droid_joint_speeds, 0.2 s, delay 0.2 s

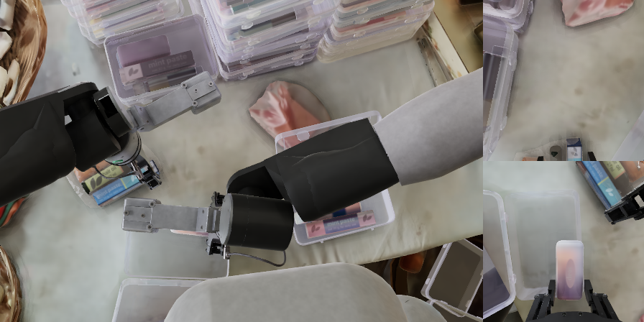R joints 67 17 -109 -112 107 51 -51, 222 59 69, 12 19 -97, 96 -29 6, 38. L joints -82 42 120 -103 -71 52 -4, 342 151 45, 2 -7 -100, -93 -36 0, 59. Camera 108 35 1142, 18 -3 -98, -17 -99 0

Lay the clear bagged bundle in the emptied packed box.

[0.31, 0.42, -0.36, -0.29, -0.72, -0.07, 0.54, 1.00, 0.10, -0.07, 0.03, 0.12, 0.04, -0.09, 0.01, 0.14]
